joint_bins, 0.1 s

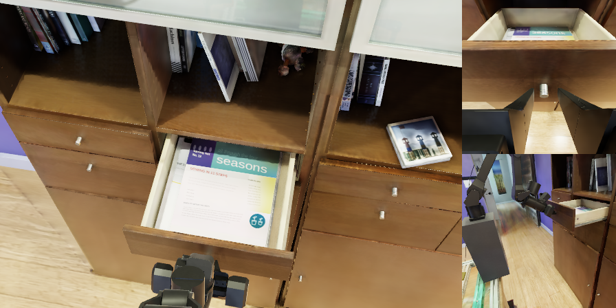R joints 7 128 31 64 6 4, 413 35 -66, 84 0 -54, 1 -100 0, 32. Camera 11 -91 1059, 51 10 -85, 18 -98 0

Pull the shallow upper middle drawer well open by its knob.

129 125 124 130 130 128 212
